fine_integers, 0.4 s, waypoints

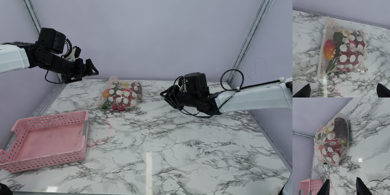R 428 -89 142, 66 59 -46, 0 -61 -79, 36. L 457 254 231, 62 -37 -69, -10 -91 40, 94. Camera -89 2 574, 76 -1 -65, 0 -100 2
42841,-8934,14188,-21114,3900,-8044,3594,45683,25435,23115,25512,590,9321,9400

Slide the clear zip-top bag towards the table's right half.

42140,-2901,12665,-18779,7307,-6891,3503,45684,25435,23118,25511,590,9322,9400
